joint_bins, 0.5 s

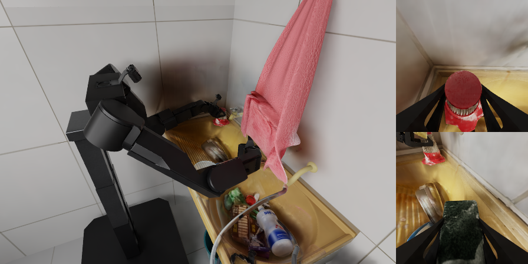R joints -50 19 48 -44 -35 45 16, 607 -77 27, 42 75 -51, 87 -49 0, 60. L joints 29 -8 0 74 8 -2 -42, 633 265 77, 88 1 -48, 1 -100 0, 57. Camera 53 -731 702, 31 76 -56, 93 -38 0

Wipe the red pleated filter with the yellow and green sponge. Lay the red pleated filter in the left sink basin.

160 150 116 58 105 112 156 116 109 128 128 166 133 123 119 117
